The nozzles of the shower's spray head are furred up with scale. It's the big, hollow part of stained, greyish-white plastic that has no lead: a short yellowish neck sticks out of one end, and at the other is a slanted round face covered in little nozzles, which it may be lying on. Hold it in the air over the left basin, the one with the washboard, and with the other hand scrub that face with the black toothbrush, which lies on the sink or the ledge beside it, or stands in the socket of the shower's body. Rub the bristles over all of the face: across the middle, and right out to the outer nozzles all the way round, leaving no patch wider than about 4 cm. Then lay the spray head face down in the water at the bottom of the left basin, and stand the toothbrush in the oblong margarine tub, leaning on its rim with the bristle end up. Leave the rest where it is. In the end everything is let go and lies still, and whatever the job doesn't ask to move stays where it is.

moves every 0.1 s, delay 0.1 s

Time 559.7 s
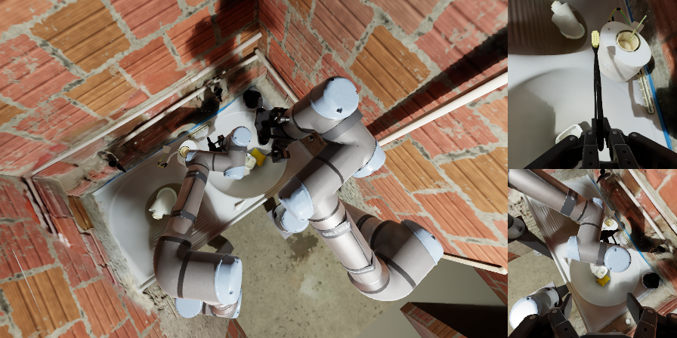C580 R510660300465594503489492599081 L460764322462593506461479590014

L558617515483528495490
L547596510487523496490
L550606505486524495490
L549607500486524495490
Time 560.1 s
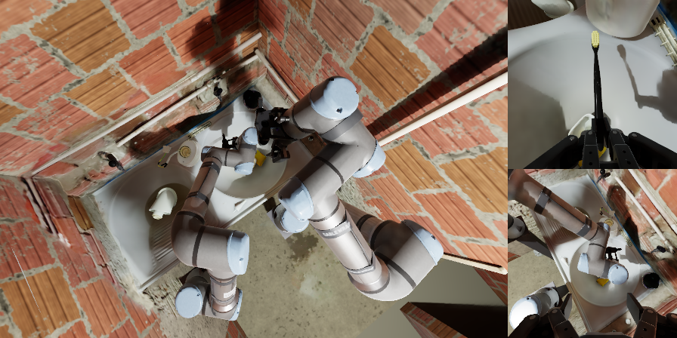C580 R510660300465594503489492599081 L472789326467594501480492598014

L549609496486524495490
L546603492487523495490
L538588490489519496490
L528566491492514497490
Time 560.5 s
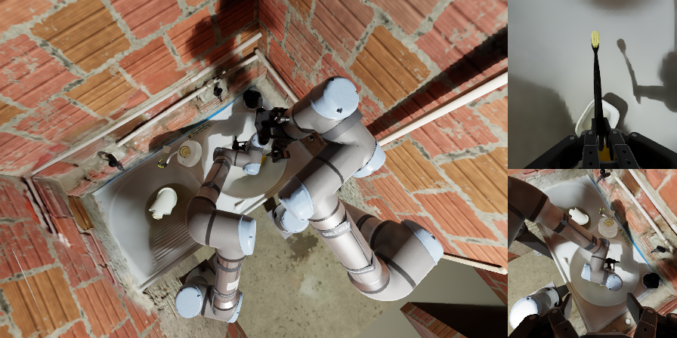C580 R510660300465594503489492599081 L482811326470595497497502600014

L518543493494509498490
L511526496497505499490
L506514497498503499490
L503507499
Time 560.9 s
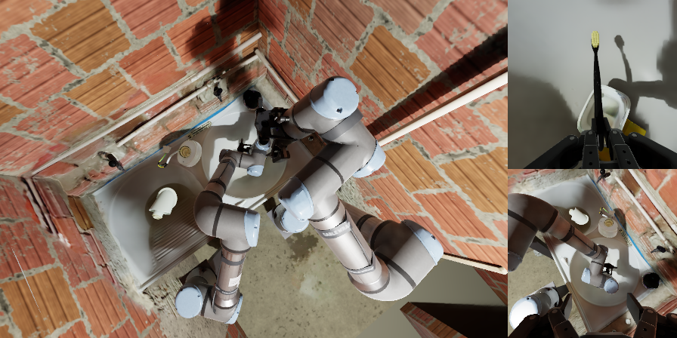C580 R510660300465594503489492599081 L489826324472596494509508599014

L502504499
L501503499
L500502500
hold
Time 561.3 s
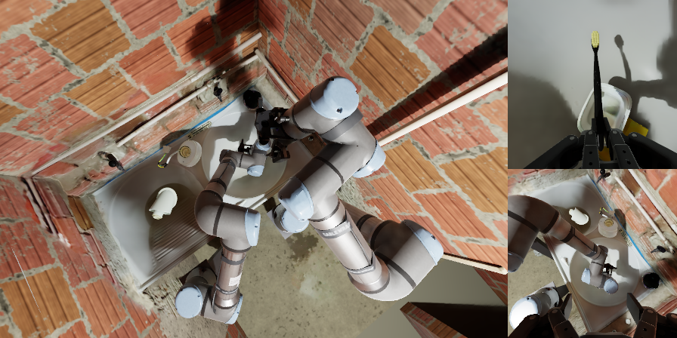C580 R510660300465594503489492599081 L489827323472596494510509599014

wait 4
L499505501501500503490
L498519503503502511490
L497535505506504520490
L499548506509506527490
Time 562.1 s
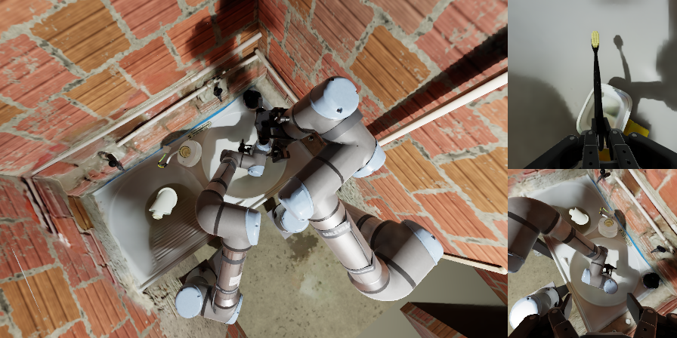C580 R510660300465594503489492599081 L489829324469595495510509599014

L500551507511507530490
L501544505511507527490
L502531504508505519490
L502518502506503512490
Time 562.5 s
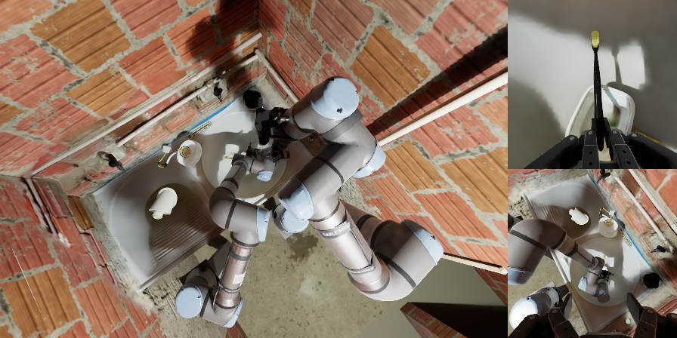C580 R510660300465594503489492599081 L489840325449586504514504599014

L501509501503502506490
L501504500502501503490
L501502500
hold
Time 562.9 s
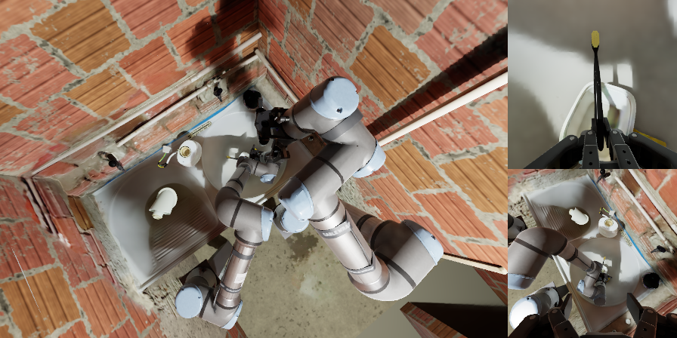C580 R510660300465594503489492599081 L489843326443582508516501599014

hold
hold
hold
hold
L500500500500500500514
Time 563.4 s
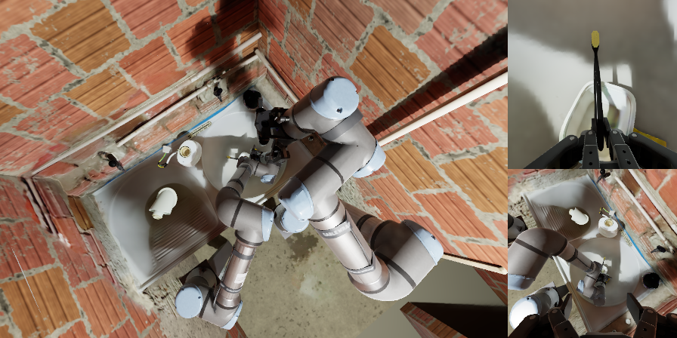C580 R510660300465594503489492599081 L489844326442581509516501599014

L500500500500500500511
L500500500500500500511
L500500500500500500511
L500500500500500500507
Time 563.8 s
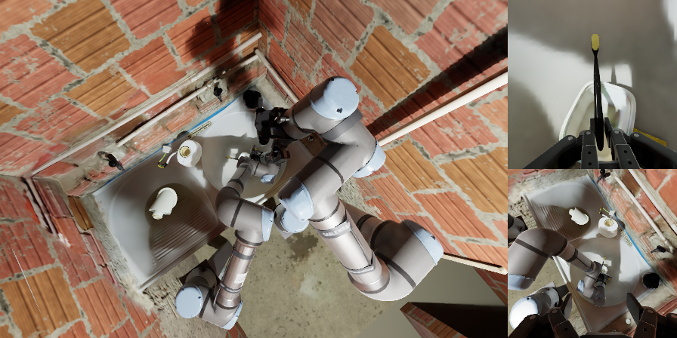C580 R510660300465594503489492599081 L489844326442581509516501599021

hold
hold
hold
hold
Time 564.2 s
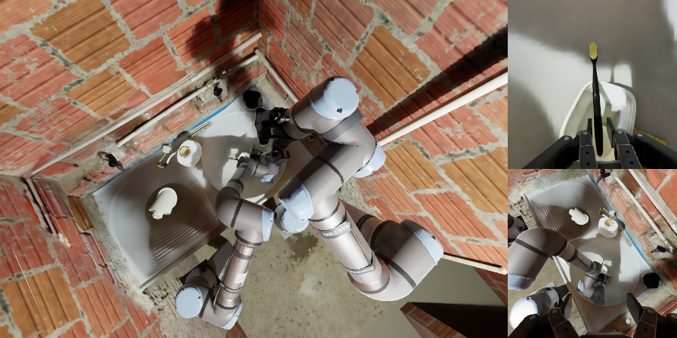C580 R510660300465594503489492599081 L489844326442581509516501599024

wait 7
L503476502
L510422503
L515370500
L514379499
L512383495
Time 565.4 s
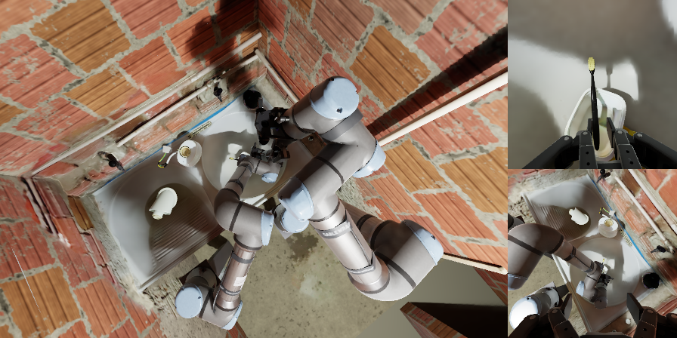C580 R510660300465594503489492599081 L491830326442581509516501599024

L507420494
L504448495
L502470497
L501485498
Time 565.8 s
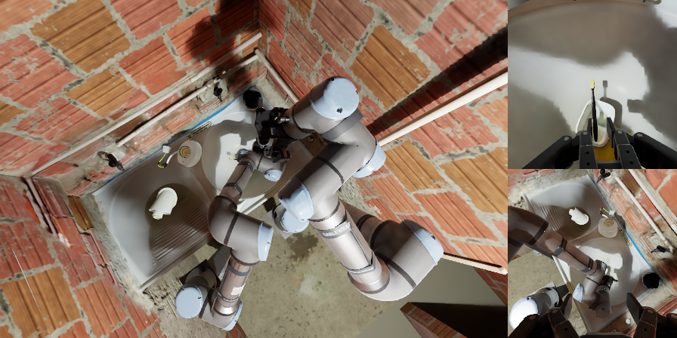C580 R510660300465594503489492599081 L493808325442581509516501599024

L500492499
L500495499
L500497500
hold
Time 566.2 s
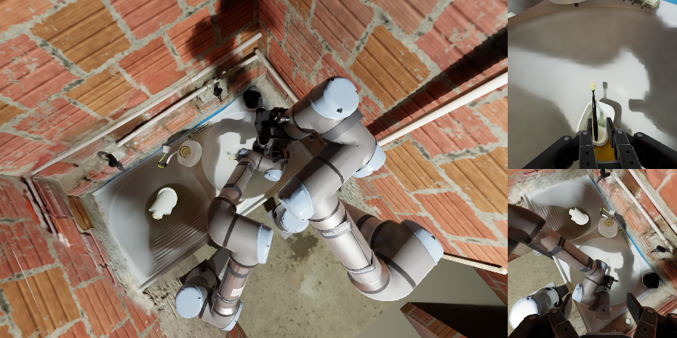C580 R510660300465594503489492599081 L493805325442581509516501599024

hold
hold
hold
hold
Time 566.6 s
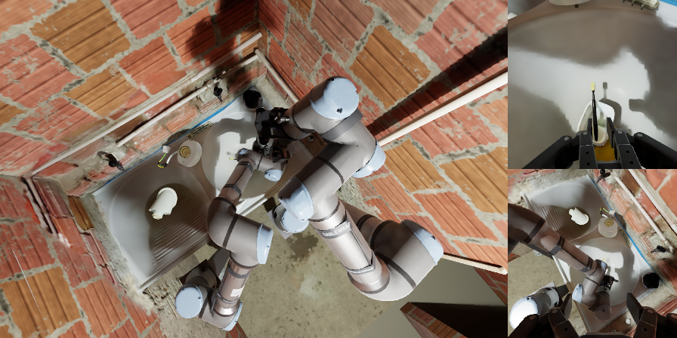C580 R510660300465594503489492599081 L493805325442581509516501599024

hold
hold
hold
hold
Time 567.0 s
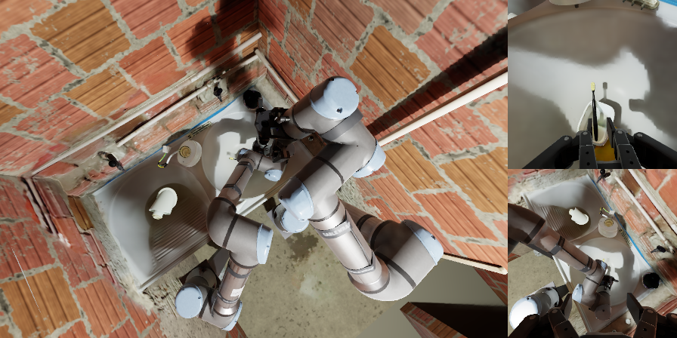C580 R510660300465594503489492599081 L493805325442581509516501599024

hold
hold
hold
hold
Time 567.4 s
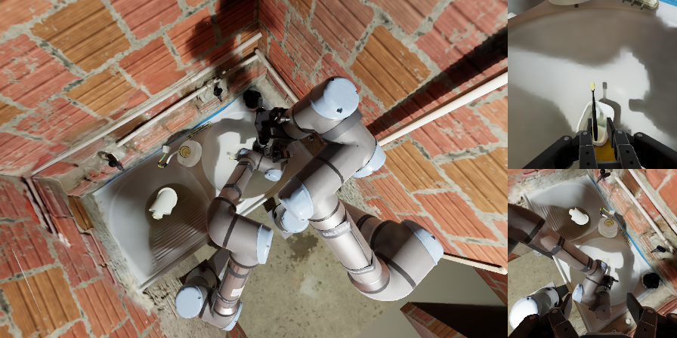C580 R510660300465594503489492599081 L493805325442581509516500599024

hold
hold
hold
hold
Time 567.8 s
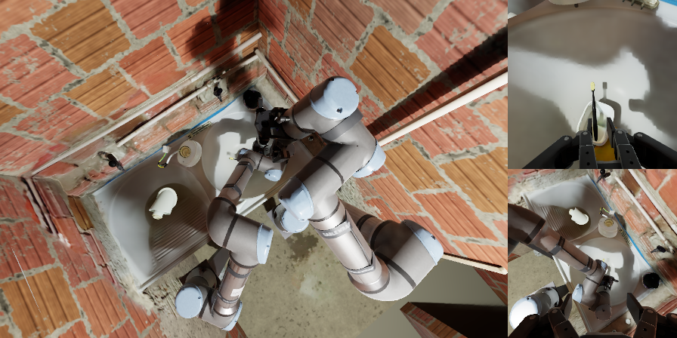C580 R510660300465594503489492599081 L493805325442581509516500599024

done
